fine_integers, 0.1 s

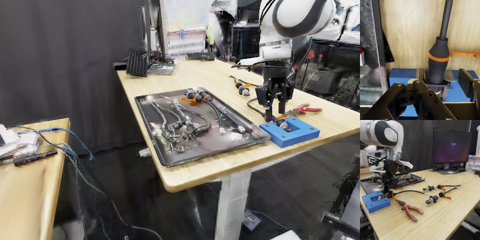R 439 -80 45, -22 7 -97, -32 -95 1, 51. Camera 206 534 346, 66 -58 -48, -67 -74 -3
43933,-8036,4487,-30508,5062,3510,5145

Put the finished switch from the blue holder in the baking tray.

44366,-7763,3245,-30374,5385,3272,5232
